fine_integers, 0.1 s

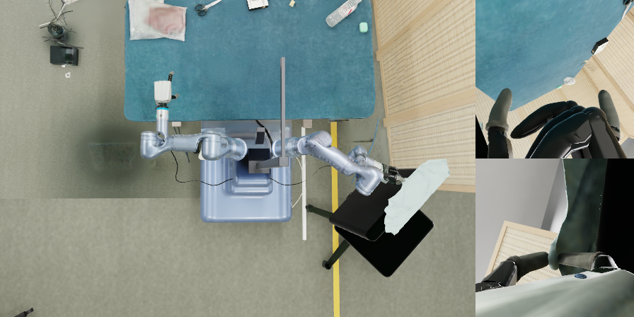R -162 -680 324, -42 -76 50, -27 -42 -87, 8, tips 0 100 110, -14 113 139, -27 84 109, -35 83 78, -49 86 64. L 320 411 205, 47 -67 -57, 85 18 50, 98, tips 30 66 140, 39 151 145, 49 71 98, 49 79 70, 61 81 55. Camera -123 196 1939, 4 -6 -100, -1 -100 6
-16236,-67986,32445,-3169,-13470,22964,790,-32,10026,10983,-1387,11334,13928,-2726,8386,10868,-3546,8277,7804,-4945,8648,6401,32013,41065,20487,15696,15186,-1727,9798,2959,6634,13993,3878,15144,14467,4883,7062,9753,4938,7911,7001,6055,8140,5482

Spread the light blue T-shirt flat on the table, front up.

-15891,-68401,32598,-3153,-13438,22959,0,-34,10023,10991,-1387,11333,13928,-2726,8385,10866,-3546,8277,7804,-4945,8648,6400,32013,41065,20488,15696,15186,-1727,9800,2958,6634,13994,3878,15146,14466,4882,7062,9752,4938,7911,7001,6055,8140,5482
